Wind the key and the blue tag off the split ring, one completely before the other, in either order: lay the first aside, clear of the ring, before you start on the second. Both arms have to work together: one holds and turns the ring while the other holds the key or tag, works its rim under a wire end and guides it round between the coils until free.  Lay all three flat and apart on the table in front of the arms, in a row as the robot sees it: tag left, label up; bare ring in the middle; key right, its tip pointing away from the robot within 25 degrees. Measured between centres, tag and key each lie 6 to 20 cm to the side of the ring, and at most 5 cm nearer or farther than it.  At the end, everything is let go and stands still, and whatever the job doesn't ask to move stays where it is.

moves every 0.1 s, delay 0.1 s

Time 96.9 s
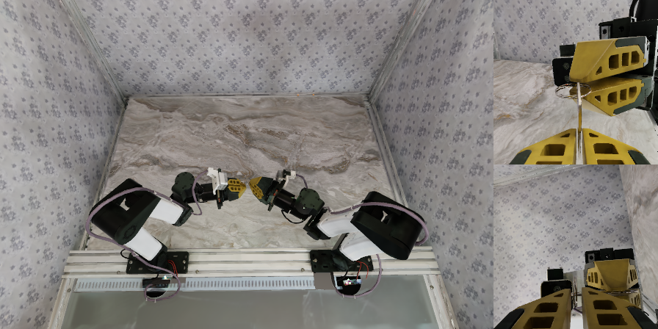C560 R500692347412491548483598486005 L497700346599502516516494401001

R499496499 L499507494
R499496499 L499507495
R499496499 L499506495
R499497499 L499506495
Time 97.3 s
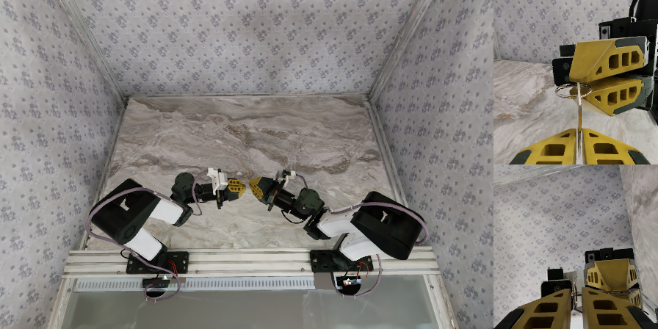C560 R500692347412491547483598486005 L497700346599502516516494401001

R499497500 L500506495
R499497500 L500506496
R500497501 L500506497
R500499502 L500504498
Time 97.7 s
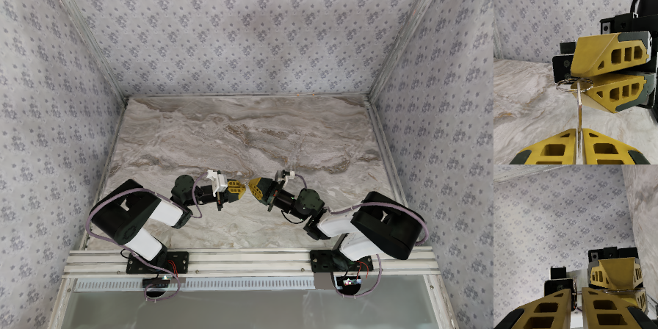C560 R499692346411491545483598487005 L497701345598502518518494402001

R502498505 L500504497
R502499505 L500503497
R502499505 L500503497
R502498505 L500503497
R502498504 L500503497
R502498504 L500503497
R502499504 L501503497
R502499504 L500502497
R502499504 L500502497
R501499504 L500502497
R501499503 L500502498
R501498503 L500501498
R501498503 L500501498
R501498502 L500501498
R500498502
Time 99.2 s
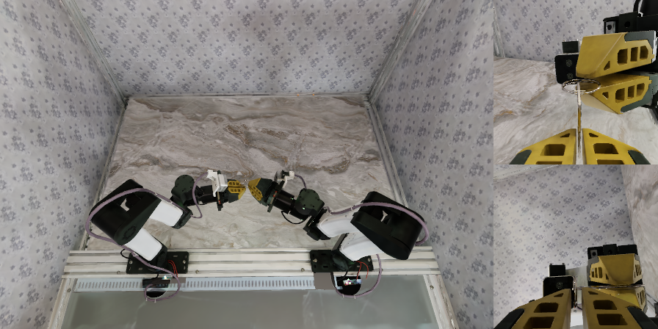C560 R499692345411491545483598486005 L497701345598503519519494402001

R500497502
R500497502 L500499501
R500498501 L499497505
R500497497506495499495 L499496503502507500500
R500496493511490498495 L499494502504512499500
R499496489516484497495 L500494501507516498500
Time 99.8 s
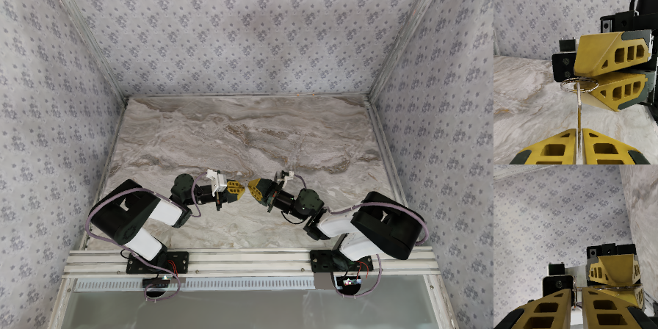C560 R499692345411492544484598486005 L496702345599504515515493401001

R498497485519480495495 L503495499510518496500
R497496481521477495495 L503494497513518495500
R497493478523475495495 L502490495517518494500
R496492476524474496495 L501488494520517494500
